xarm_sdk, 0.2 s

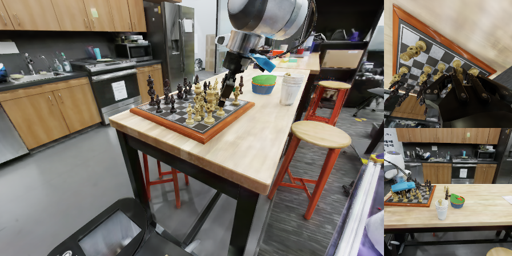R 495 -23 67, 20 16 -97, -62 78 0, 25. Camera 156 423 273, 65 -58 -49, -68 -74 -2
arm.set_servo_cartesian([494.6, -23.2, 67.4, -179.9, 14.8, -141.6])
arm.set_gripper_position(239)

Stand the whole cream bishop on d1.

arm.set_servo_cartesian([495.4, -22.7, 68.6, -180.0, 14.9, -141.6])
arm.set_gripper_position(0)
